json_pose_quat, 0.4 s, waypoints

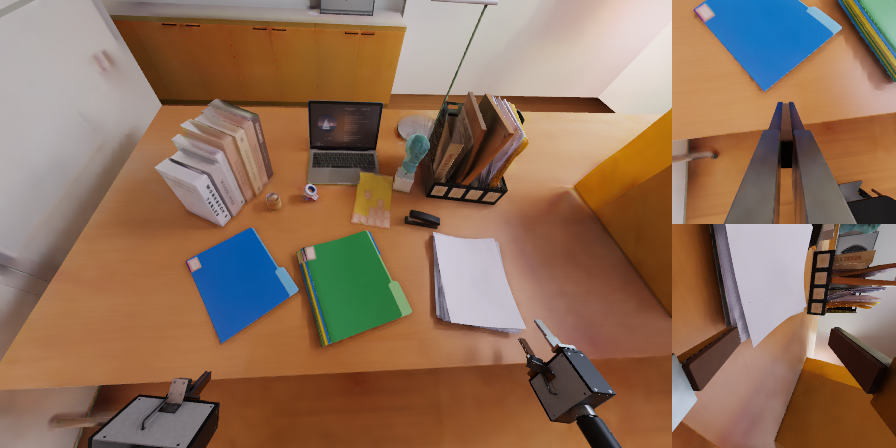R 742 -410 91, 90 -17 -40, 40 -7 91, 74. L 705 376 148, 56 -9 -82, -16 -99 0, 0. Base. Camera 681 133 745, 55 -8 -83, -8 -100 4
{"right": {"position": [0.742, -0.410, 0.091], "rotation": [0.421, 0.644, 0.536, 0.347], "gripper": 0.074}, "left": {"position": [0.705, 0.376, 0.148], "rotation": [0.026, 0.951, -0.077, 0.299], "gripper": 0.000}, "base": [0.000, 0.000, 0.000]}

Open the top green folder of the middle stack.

{"right": {"position": [0.743, -0.411, 0.087], "rotation": [0.421, 0.644, 0.536, 0.348]}, "left": {"rotation": [0.026, 0.951, -0.077, 0.298]}}
